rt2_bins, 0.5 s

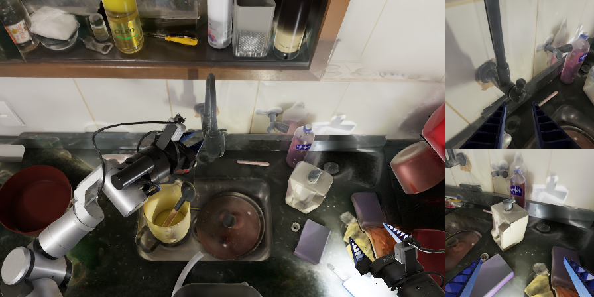R 338 -420 191, 89 36 -28, 38 -93 0, 103. L 578 32 263, 72 -58 -38, -64 -77 -2, 34. Camera 36 -18 1160, 49 -2 -87, 0 -100 2

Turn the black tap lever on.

0 128 128 128 128 128 128 0 154 107 120 123 132 143 180
